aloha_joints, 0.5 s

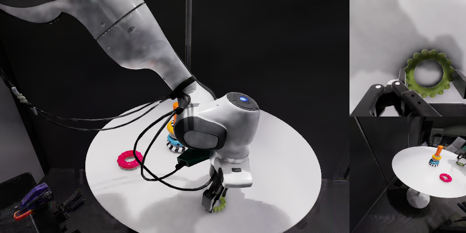R joints -7 46 -20 -105 35 142 36, 557 -258 7, 1 12 -99, 100 8 2, 69. Camera 175 -494 537, 60 64 -48, 72 -69 -2
[-0.122, 0.801, -0.340, -1.839, 0.616, 2.477, 0.622, 0.78]

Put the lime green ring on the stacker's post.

[-0.112, 0.766, -0.350, -1.868, 0.604, 2.463, 0.627, 0.49]
